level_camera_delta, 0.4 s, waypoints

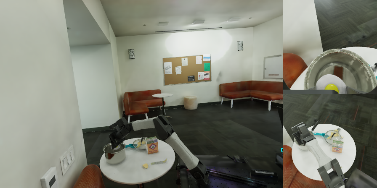R -247 522 991, -73 59 35, 44 1 90, 62. Camera 646, -1 14 99, 100 9 0

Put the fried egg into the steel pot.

R457538544504514503489
